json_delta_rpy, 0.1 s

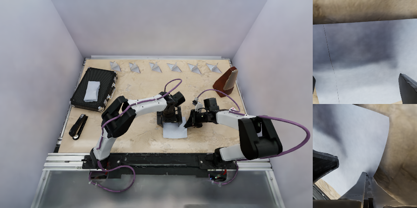R 202 -155 15, 17 67 -72, 8 -74 -67, 0. L 208 -63 20, 3 -16 -99, 1 -99 16, 87. Camera -106 21 856, 48 0 -88, 0 -100 0

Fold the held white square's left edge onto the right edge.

{"right": {"position": {"x": -0.4, "y": 0.4, "z": 0.0}}, "left": {"position": {"x": 0.3, "y": 0.6, "z": 5.5}, "rotation": {"roll": -3.2, "pitch": -0.1, "yaw": 0.1}}}
